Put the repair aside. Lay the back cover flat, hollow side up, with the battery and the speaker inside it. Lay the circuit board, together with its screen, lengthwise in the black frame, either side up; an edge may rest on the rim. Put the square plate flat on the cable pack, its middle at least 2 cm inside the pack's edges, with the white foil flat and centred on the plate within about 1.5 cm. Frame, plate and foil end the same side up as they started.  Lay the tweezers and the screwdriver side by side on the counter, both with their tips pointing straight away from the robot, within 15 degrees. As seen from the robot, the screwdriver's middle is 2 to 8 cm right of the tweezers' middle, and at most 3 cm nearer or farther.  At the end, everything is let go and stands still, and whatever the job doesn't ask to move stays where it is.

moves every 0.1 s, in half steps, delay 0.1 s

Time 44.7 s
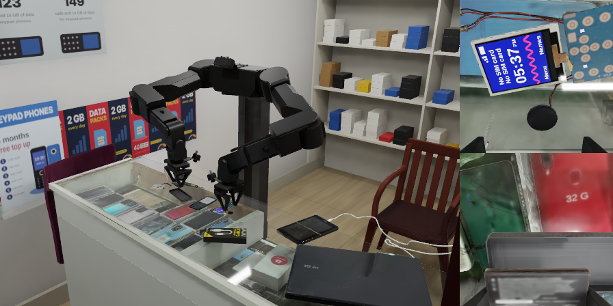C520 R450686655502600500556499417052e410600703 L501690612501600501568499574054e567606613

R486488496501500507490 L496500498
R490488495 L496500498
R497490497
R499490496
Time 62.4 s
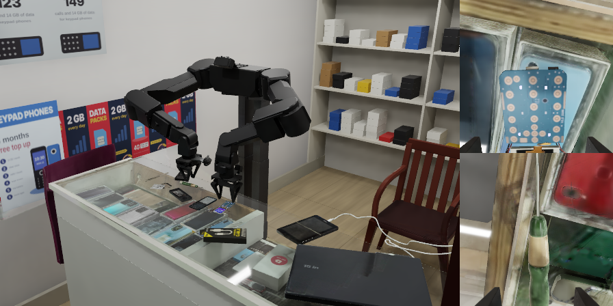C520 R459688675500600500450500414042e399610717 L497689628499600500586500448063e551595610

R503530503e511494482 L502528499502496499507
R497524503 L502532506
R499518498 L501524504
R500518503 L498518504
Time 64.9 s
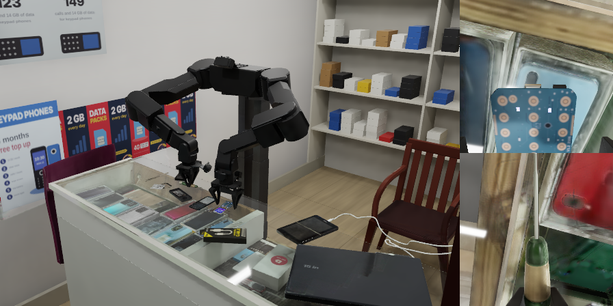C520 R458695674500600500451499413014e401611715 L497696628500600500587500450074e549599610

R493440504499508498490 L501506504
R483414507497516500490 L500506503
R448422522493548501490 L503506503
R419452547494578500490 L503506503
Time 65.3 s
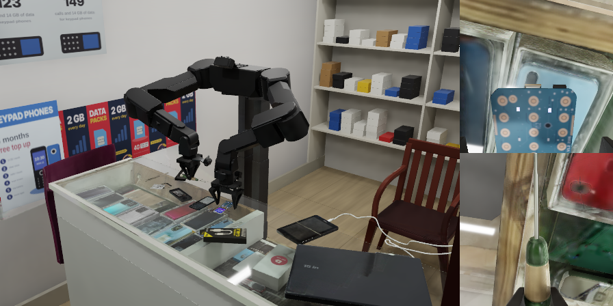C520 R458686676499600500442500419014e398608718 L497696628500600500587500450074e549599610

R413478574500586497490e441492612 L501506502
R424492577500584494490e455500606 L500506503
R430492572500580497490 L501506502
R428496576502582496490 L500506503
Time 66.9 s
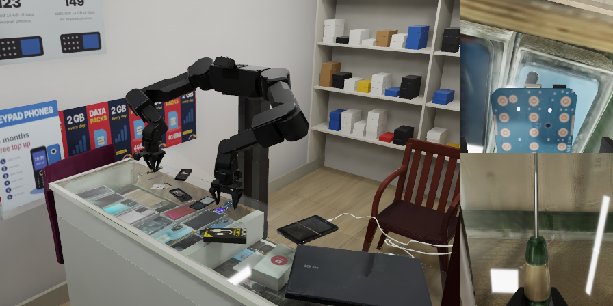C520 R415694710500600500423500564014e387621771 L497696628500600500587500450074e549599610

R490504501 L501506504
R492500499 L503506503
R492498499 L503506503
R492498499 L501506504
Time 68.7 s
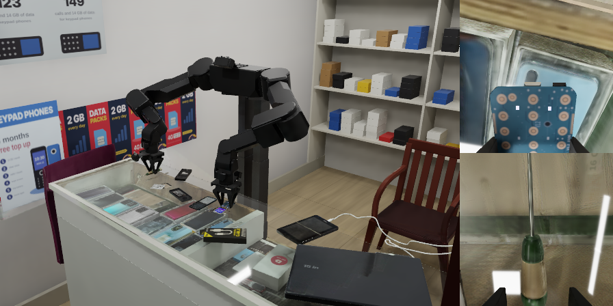C520 R414695710499600500425500566035e387621771 L497696628500600500587500451038e549599610

R502486499 L501488504
R500472500 L501474504
R496446498 L497440508
R490426504 L489410515500500503490
R457426535 L457416554498496507490
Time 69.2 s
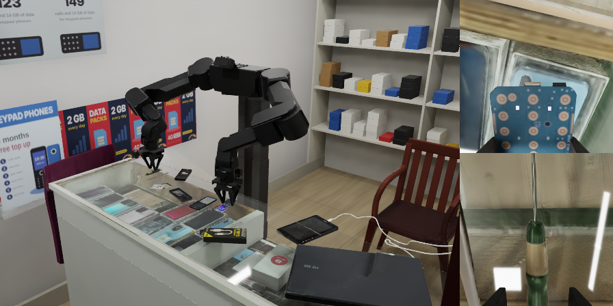C520 R414689710500600500425500566035e386618773 L499692629503600500587497451038e548599610

R429436565 L434442592498492507490
R405450589 L419476635504496507490
R402456583 L415494646508496509490
R422464560 L413496616504490510490
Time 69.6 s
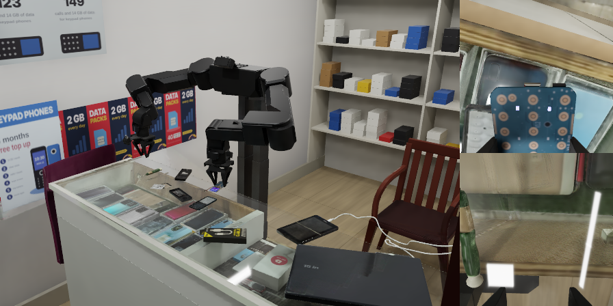C520 R402678723501600501423500564035e386605788 L489682650502600501591499458038e540607612

R433470545500506503500 L424492580490484501490e357428519
R465482520 L433488585489490496490e355432534
R480490507 L434492598492494499490
R492494497 L438496608497492500490
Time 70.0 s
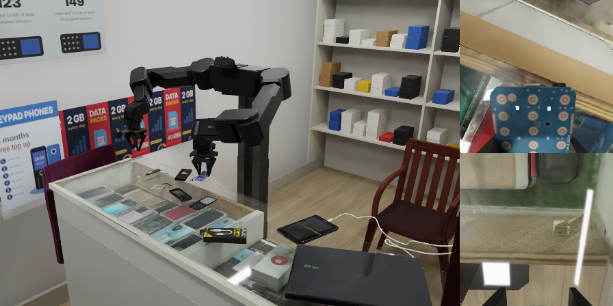C520 R393674731500600501424499565035e389598800 L473681673500600501595501469038e514605618

R495494497 L438496605497490500490
R495494497 L436496596496490501490
L440500590496492501490
L464520556497494500490
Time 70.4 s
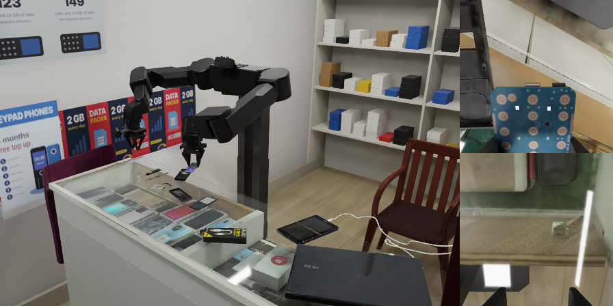C520 R392674731500600501424499565035e389598800 L460681696499600501597501476038e493607631

L483538523
L500534497
L502514490
L499500490
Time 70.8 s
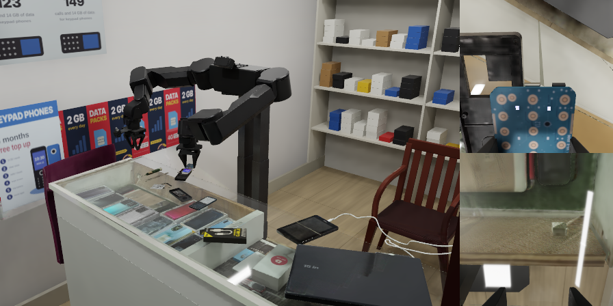C520 R392673731500600501424500565035e389598800 L457686702500600501598500478038e486610637

L499498490
L499498490e499486498
L499498490
L499498490
L495494491
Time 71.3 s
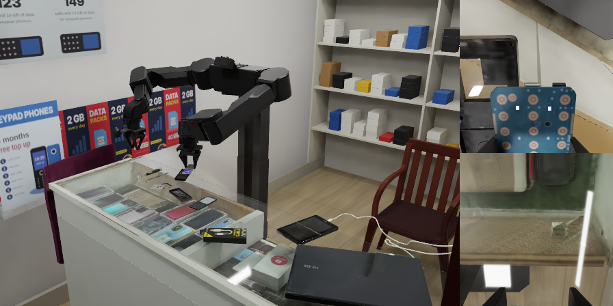C520 R392673731500600501424499566035e389598800 L457686703501600501598500478038e486610637

L498496494
hold
hold
hold
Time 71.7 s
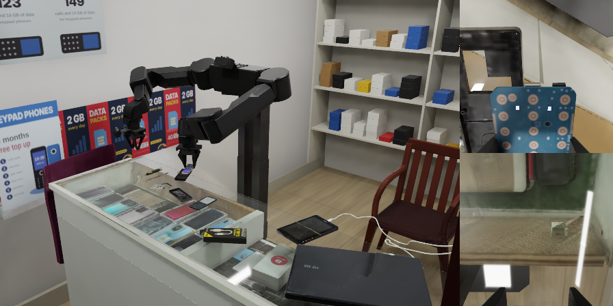C520 R392673731500600501424499566035e389598800 L457686702500600500598500478038e486609637

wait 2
L494506505
L485510510
L476518518500498497490
L468524528
L471526528
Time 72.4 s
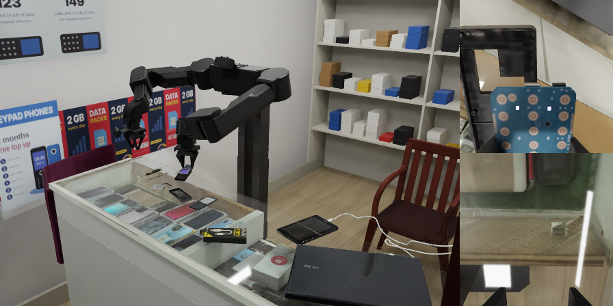C520 R392673731500600501424499566035e389598800 L453687702500600499598500479038e484609639

L480528526502496499490
L492528518
L498526515
L501522513
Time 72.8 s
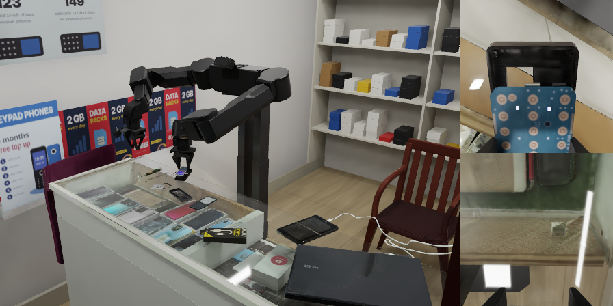C520 R392673731500600501424499566035e389598800 L450690705499600499598501480038e481611643

L502520514
L503514513e502528506
L505510514e502526506
L503508516
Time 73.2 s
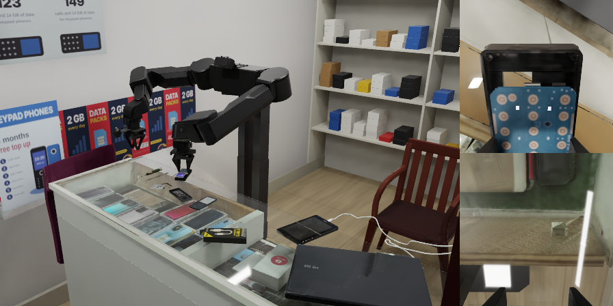C520 R392673731500600501424499566035e389598800 L450692705500600498598500480038e481613643

L496502511
L496502511
L498504510
L501502507
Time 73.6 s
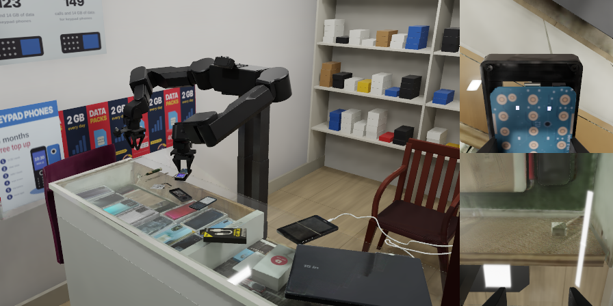C520 R392673731500600501424499566035e389598800 L450693706500600499598500480038e481615644

L498500504
L498500504
hold
hold
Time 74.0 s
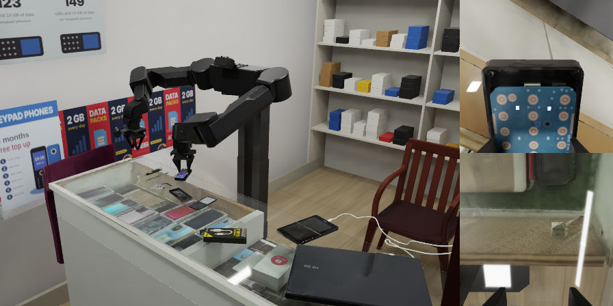C520 R392673731500600501424499566035e389598800 L450693706500600500598500481038e482615644

hold
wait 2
L500486500500500500527
L500470500500500500527
L491448489500486500524
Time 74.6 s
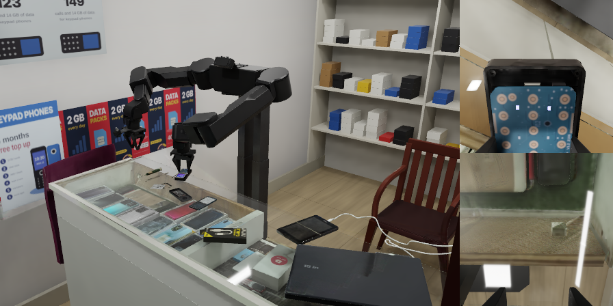C520 R392673731500600501424499566035e389598800 L450692706501600499598499481049e482615644

L480430475500474503506
L458446446500448503500
L450476422500424500500
L445500402499412498500e532482464
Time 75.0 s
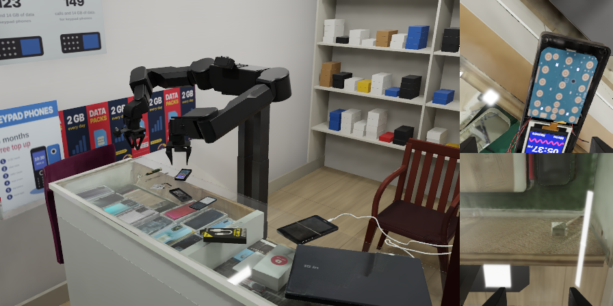C520 R392673731500600501424499566035e389598800 L444683703500600501600500508063e482610641

L441504403499408498500e523482472
L442502401495412497500
L442502401496412495500
L448502410499420498500
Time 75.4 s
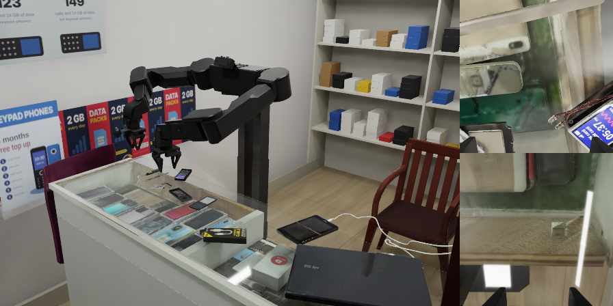C520 R392673731500600501424499566035e389598800 L432683688501600501575499566063e486609637

L457508424502428499500e503496495
L475510445503448497500e497488500
L479504449496464498500
L491500468497482497500
